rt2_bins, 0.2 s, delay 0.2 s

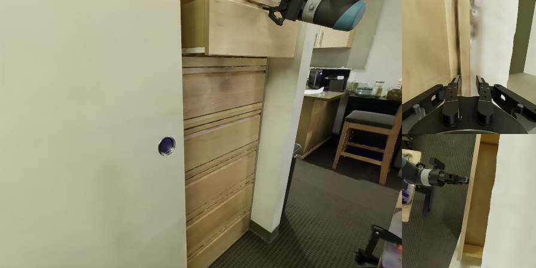R 639 -39 942, 95 0 31, -31 -1 95, 32. Camera 190 708 734, 69 -63 -35, -68 -74 1

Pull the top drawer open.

0 117 128 124 128 128 128 162
